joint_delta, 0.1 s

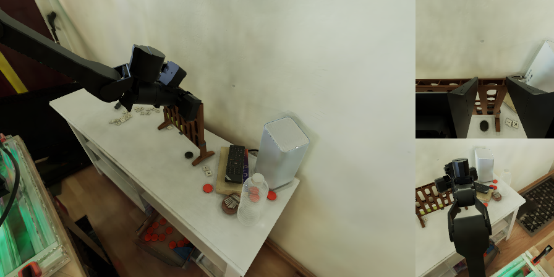R joints -23 115 69 18 -15 -7, 527 -171 258, 89 -8 -46, -10 -99 -1, 41. Camera 188 -573 586, 51 52 -69, 71 -71 0

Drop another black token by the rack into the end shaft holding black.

R497468492474498495501
